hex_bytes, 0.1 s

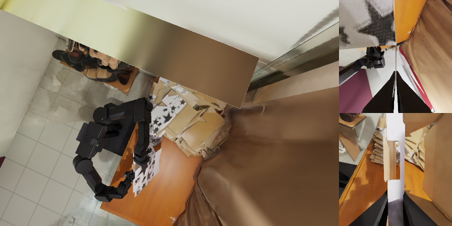R -285 1377 -391, 48 58 66, 88 -35 -32, 23. L -196 1168 -307, -1 62 -78, 83 -43 -35, 2. Camera 1629, 0 100 7, 100 0 0

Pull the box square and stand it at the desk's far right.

8007FA80D800800800EE97F78168028197EF78ED86
